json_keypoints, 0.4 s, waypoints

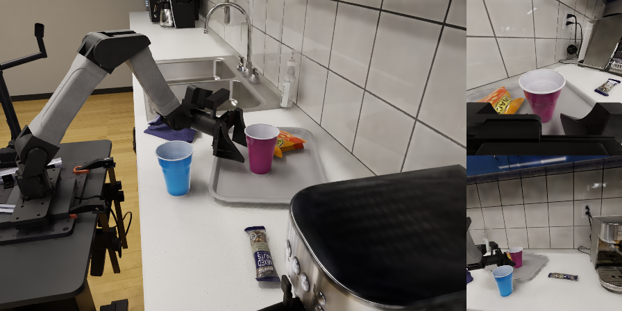R 517 58 46, 74 -65 -16, -66 -75 0, 73. Camera 269 -740 524, 22 84 -50, 97 -26 0
{"arm": {"points": [428.4, 136.4, 65.1, 548.0, 93.1, 45.8, 487.0, 23.6, 45.5]}}

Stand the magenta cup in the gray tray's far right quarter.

{"arm": {"points": [463.8, 105.8, 49.3, 584.5, 65.7, 30.1, 525.2, -5.3, 29.1]}}
